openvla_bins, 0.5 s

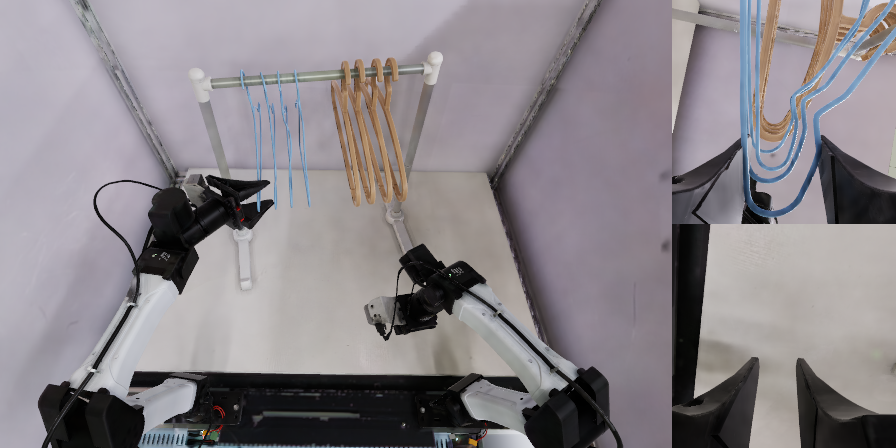R 171 230 833, -35 55 75, -26 -83 49, 27. L -151 -64 739, 62 -57 54, -5 -71 -70, 47. Camera 958, 1 -57 -82

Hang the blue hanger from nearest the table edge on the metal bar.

128 128 128 128 128 128 82 128 129 129 127 128 127 246
